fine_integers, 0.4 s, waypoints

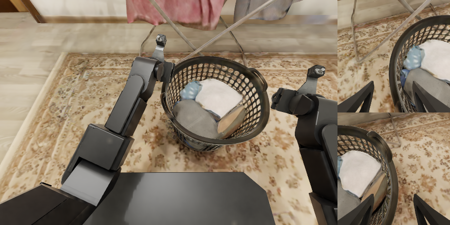R 509 -363 404, 68 -21 -70, -31 -95 -1, 59. L 646 46 404, 68 -23 -70, -32 -95 1, 59. Base. Camera 221 23 823, 50 0 -87, 0 -100 -1
50878,-36281,40418,27652,-4448,11552,5945,64589,4592,40448,27487,-4421,11502,5912,0,0,0

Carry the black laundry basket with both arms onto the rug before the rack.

50868,-36442,40542,27665,-4443,11524,6045,64544,4750,40415,27487,-4421,11502,5971,0,0,0
